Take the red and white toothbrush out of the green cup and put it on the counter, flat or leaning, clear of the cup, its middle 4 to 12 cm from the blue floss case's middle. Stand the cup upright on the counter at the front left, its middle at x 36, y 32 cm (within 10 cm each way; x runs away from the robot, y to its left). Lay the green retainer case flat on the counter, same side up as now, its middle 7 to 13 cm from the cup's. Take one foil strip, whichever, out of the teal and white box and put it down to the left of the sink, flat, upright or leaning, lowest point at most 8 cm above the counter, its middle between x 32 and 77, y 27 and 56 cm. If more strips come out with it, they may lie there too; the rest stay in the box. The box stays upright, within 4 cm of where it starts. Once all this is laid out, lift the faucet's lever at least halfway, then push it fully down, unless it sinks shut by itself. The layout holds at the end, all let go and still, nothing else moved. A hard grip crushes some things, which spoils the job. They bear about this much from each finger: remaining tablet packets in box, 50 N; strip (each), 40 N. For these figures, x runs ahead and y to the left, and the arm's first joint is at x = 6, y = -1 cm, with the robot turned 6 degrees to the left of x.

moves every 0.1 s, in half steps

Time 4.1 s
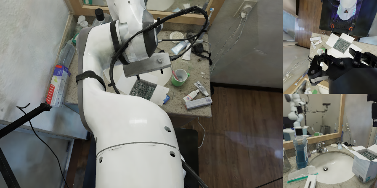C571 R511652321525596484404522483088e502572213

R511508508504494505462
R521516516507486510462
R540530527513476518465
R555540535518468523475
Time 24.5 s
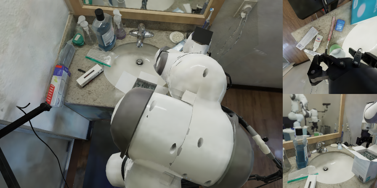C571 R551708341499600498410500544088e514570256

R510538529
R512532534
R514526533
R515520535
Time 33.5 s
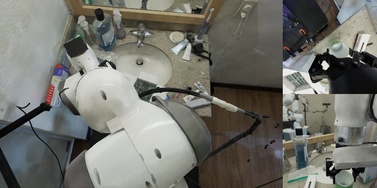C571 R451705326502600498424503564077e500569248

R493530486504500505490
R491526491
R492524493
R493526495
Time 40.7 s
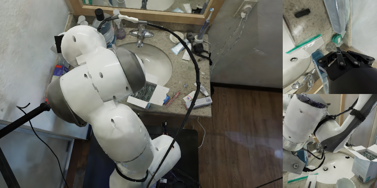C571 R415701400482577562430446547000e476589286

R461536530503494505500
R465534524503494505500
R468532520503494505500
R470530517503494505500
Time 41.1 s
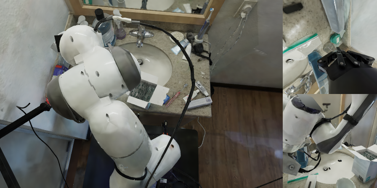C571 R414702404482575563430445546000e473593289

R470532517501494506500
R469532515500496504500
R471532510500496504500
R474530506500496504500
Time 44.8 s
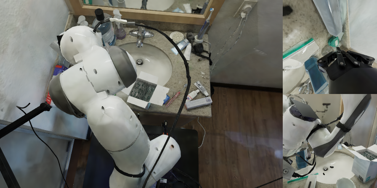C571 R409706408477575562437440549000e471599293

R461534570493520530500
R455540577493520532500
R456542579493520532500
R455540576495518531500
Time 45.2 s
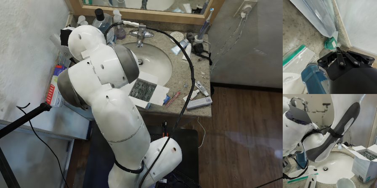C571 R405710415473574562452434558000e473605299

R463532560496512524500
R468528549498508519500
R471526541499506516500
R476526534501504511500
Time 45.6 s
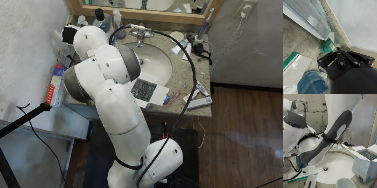C571 R402712420471573562460432562000e473610303

R480530528502502508500
R484532521501500506500
R485532519501500506500
R487532515503500505500
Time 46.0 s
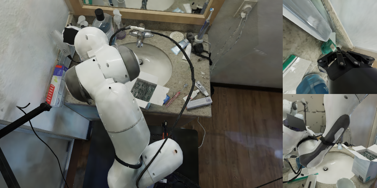C571 R402715421470573561461432562000e473613305

R489532514503500505500
R491528513503502505500
R488528512503502505500
R487528511503502505500
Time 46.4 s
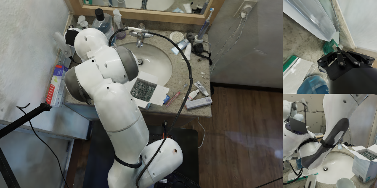C571 R402718420470573561461432562000e472614305

R487526511503502505500
R486522511
R486516513
R486514513
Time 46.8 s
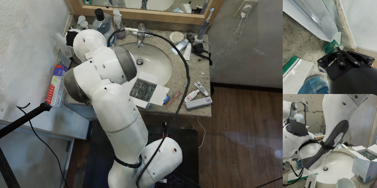C571 R402719420469573561461432562000e471615305

R486514513
R486514513
R487514511
R490514507
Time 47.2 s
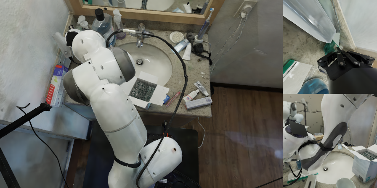C571 R401719422468572562463430561000e469617305

R496514502
R501514497
R505514496
R506514495
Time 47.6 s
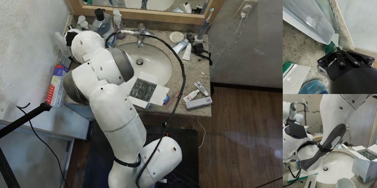C571 R400719422468571563463429561000e468618305

R506514495
R506514484
R507516472
R508516461497498499500
R509518449
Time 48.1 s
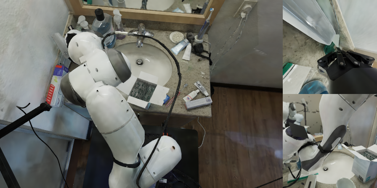C571 R399719421467570564463428559000e466618304

R510518444495496498500
R515520439493496499500
R523520438493496499500
R532520438491494500500
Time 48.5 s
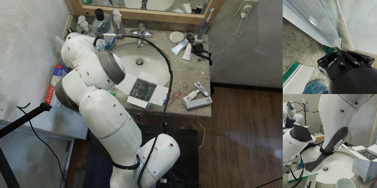C571 R398719417464569563462427557000e462617301

R534520446490496498500e506468486
R538520450490496498500
R541520451491494495500
R543520452491492495500
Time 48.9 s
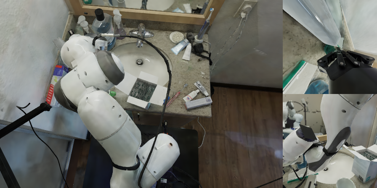C571 R400719414461568561463427557000e462616300

R542520457492494493500e529466499
R542520457492492493500
R541520456492492493500
R540520454490492494500
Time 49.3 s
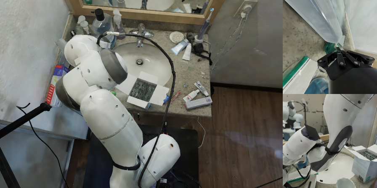C571 R402719413459568560462427557000e465615301

R538520455490492494500
R533520457491492491500
R530520461491494491500
R526520463493494490500
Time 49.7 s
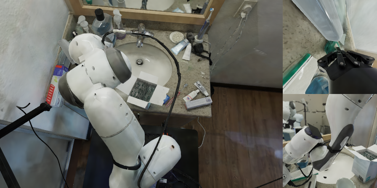C571 R404719412457569559461427557000e467614302

R524520464493496490500
R523520464493496490500
R523520464493496490500
R523520464493496490500
R523520464493496490500
R530520456493496490500
R537520448493494490500
R544520440493494490500
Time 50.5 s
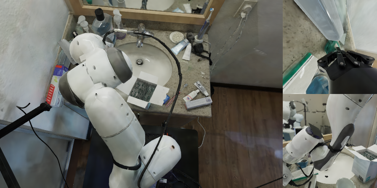C571 R405719411457569558461428557000e468613302

R549520436493492490500
R546520431492492488500e521456483
R543520428490492489500
R534520423489490487500
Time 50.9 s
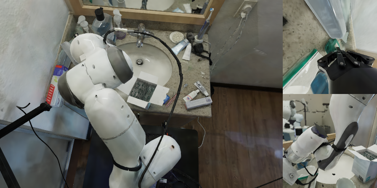C571 R408719407456570556458428556000e469610301

R527520422488490488500
R518520422488488488500
R513520422489486486500
R514520433489488486500
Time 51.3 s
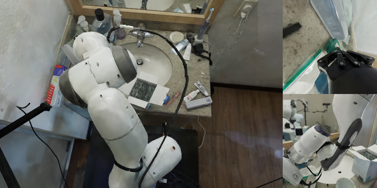C571 R408719402454571553455430556000e472608301

R515520435488488484500e552462497
R517518438488490484500
R518518440488492484500
R519518448490494485500
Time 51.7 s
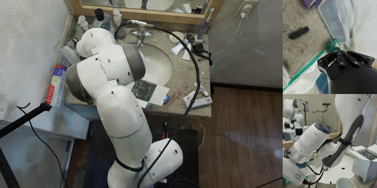C571 R407719398453574548450433555000e478605302

R519518448490494485500
R518518447490494485500
R519518444488494484500
R521518447490494485500e573476504
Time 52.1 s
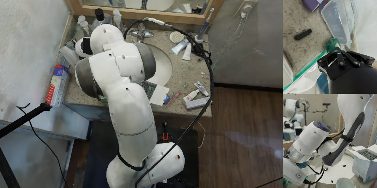C571 R407719396454576545448436556000e485604304

R521518452491494487500
R521518456496492487500
R519518462497494486500e512480488
R518518464497494486500
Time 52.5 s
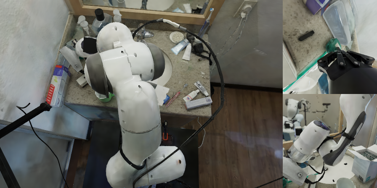C571 R408719394454577544448437557000e490604305

R519518466497494486500
R519518466497494486500e503480488
R519518466497494486500e502480486
R519518466497494486500
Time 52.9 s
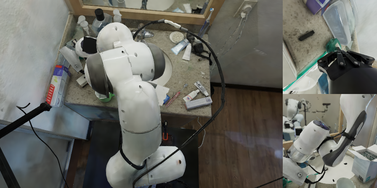C571 R408719394454577544448437557000e490604305

R519518466498494487500
R519518466498494487500
R519518466497496488500
R519518466497496488500
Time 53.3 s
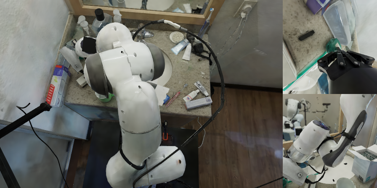C571 R408719394454578544447437557000e490604305

R519518466497496488500
R509506482497496488500
R502494499497496488500
R503482496492502488500
R505470493487506491500
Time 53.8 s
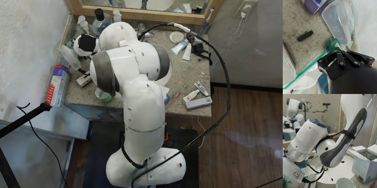C571 R407719395457580542448440560000e494604306

R508456489481514494540
R509444482477520494540
R506454479472524493540
R503468479470526493540
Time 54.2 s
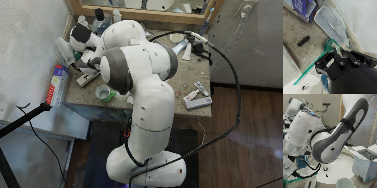C571 R407715395462585536458449575027e500603306

R501478479470528493540
R499484485470530493540
R497484490470532493540
R493486495468534493537
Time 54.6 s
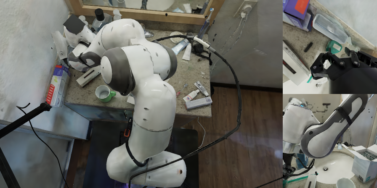C571 R407716393468591527472464589066e500603306

R488488497467534496527
R483490497467534496517
R483490497467534496507
R481490498467534496500
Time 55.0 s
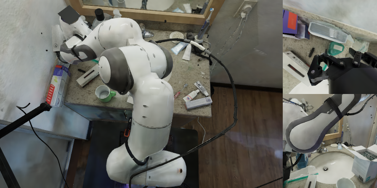C571 R405717393473595516490480598088e497606307

R481486498468534498500
R481484498468532498500
R484482499475526499500
R486480498479520499500
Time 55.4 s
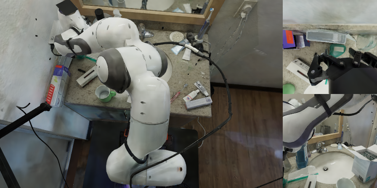C571 R404719393474596507508495600088e495610309

R489480496486510498500
R493476495492504497500e487494495
R494474496e489488492
R497472495
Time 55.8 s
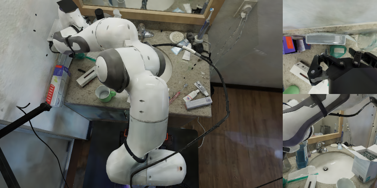C571 R402719393473596504513500599088e494611310

R500472496499496494500
R502472495499496494500
R503474496500496496500
R505478496
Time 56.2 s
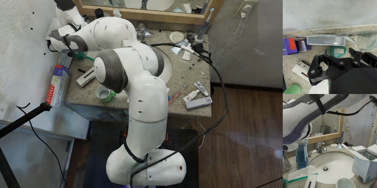C571 R402717393475597503512500599088e493611310

R506484495
R508492494
R506500495
R506504495
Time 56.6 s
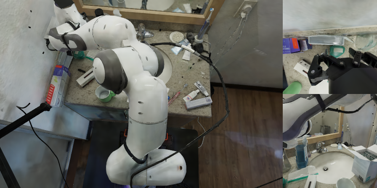C571 R402715393475597503512500599088e493610309

R505506496
R505504496
hold
hold
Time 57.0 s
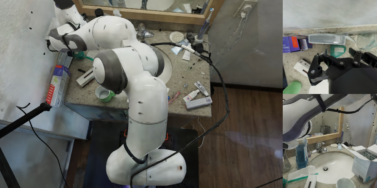C571 R403716393476597502511500599088e493610309

hold
hold
hold
hold
